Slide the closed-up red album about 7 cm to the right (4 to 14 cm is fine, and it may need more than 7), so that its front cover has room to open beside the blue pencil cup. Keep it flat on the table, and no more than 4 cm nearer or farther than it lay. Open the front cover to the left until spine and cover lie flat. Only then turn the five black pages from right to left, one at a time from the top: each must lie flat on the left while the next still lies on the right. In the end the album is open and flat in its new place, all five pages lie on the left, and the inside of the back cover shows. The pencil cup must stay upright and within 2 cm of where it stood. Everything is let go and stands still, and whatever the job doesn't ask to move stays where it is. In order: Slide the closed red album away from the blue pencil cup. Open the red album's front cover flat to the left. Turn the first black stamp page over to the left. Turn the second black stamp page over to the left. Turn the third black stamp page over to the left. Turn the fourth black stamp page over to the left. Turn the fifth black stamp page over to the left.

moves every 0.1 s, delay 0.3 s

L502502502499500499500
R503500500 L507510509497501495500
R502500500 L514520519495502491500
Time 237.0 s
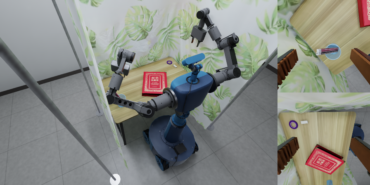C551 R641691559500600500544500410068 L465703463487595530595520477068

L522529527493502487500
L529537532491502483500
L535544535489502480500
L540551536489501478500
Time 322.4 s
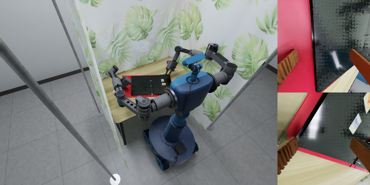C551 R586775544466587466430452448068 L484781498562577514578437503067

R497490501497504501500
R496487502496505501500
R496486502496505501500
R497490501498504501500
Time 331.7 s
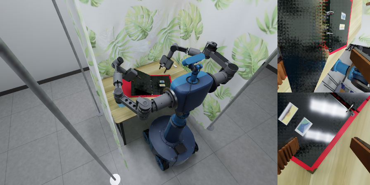C551 R569762541470594485440494580068 L502755499568573510573432502068

R507505498498504497500 L496507500
R508505499498504497500 L497507500
R511507499497506495500 L496509500
R512508498497506495500 L496510500
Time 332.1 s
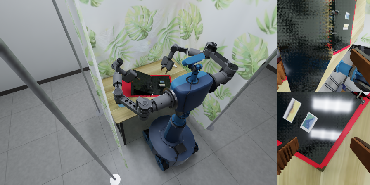C551 R574765540475595482447501585068 L500758498567574510574433502068

R512508498497506495500 L496510500
R508505499498504497500 L497506500
R508504499498504497500 L497506500501499501500
R512504498498507495500 L497509500
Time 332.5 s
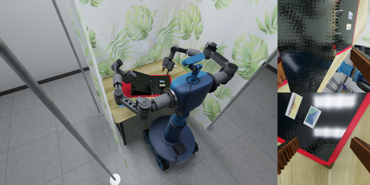C551 R578768540480596480455509589068 L498762498567574511574433502068

R513505498498507494500 L496511499
R513506498498506495500 L497511499
R513505498498507495500 L497511500
R514504498498507494500 L497511500
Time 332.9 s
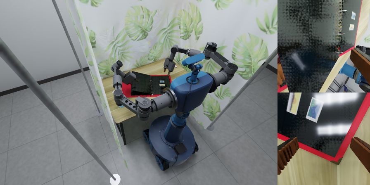C551 R583770539484596479463514592068 L497766498566574512574433502068

R514504498498507494500 L497511500501499500500
R513503498498507495500 L497511500
R513504498498507495500 L497511499
R514505497498507494500 L498511499
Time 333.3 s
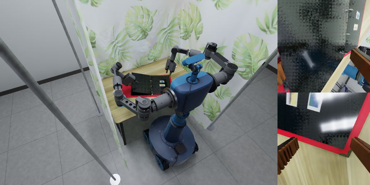C551 R589771538490597477475520595068 L496770498566574513574433502068

R514505497498507494500 L498511500501499500500
R513504498498506494500 L498511500
R509508499498504496500 L494506500
R505512499498503498500 L491501500
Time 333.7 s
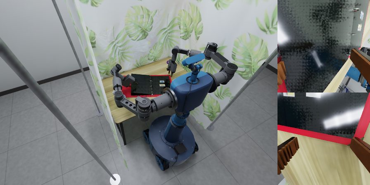C551 R594773537495597475488524596068 L495775498566574514574433502068

R504512499498502498500 L491500499501499500500
R504511499498502498500 L491500499
R503510499 L491500500
R503509499498501499500 L493500500
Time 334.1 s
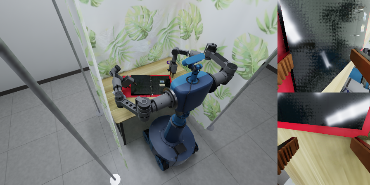C551 R597777537499596472494527596068 L492776498566574515574433503068

R503508500 L495500500
R502507499499501499500 L495500500
R501505499 L496500500
R500503500 L497502500
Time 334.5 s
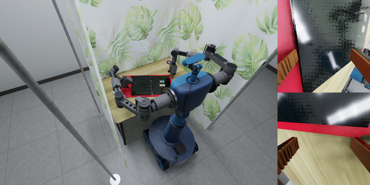C551 R599781536500595470496530595068 L488777498566574516574433503068

R499502500 L497504500501499501500
L496504500
R499501500 L496504499
L497503499
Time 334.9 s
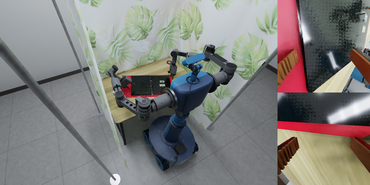C551 R599783536500595470497530595068 L487777498565574516575434502068

R499501500 L498503500
L498503500500500501500
R499501500 L498503500
L498502500
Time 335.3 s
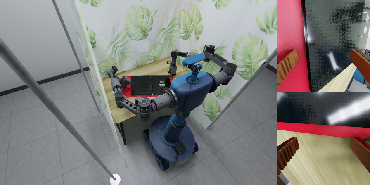C551 R599783536500595470497530595068 L485778498565574517575434503068

R499501500 L498502500
L499502500
L499502500500500501500
R499501500 L498502499
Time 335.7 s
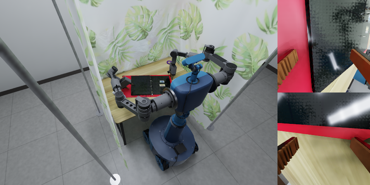C551 R598783536500595470497530595068 L485779498564575517575434503068

L499502500
L498502500
L498502500
R499501500 L498502500501500501500
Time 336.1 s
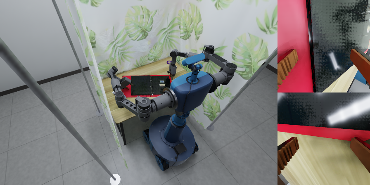C551 R598783536500595470497530595068 L484780498564575517576435503068

L499502500
L499502499
L499502499
hold
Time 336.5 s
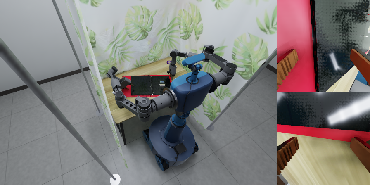C551 R598784536500595470497530595068 L484780498563575518576435502068

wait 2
R499501500
R498501500
R497500500
R497500500
R497500500
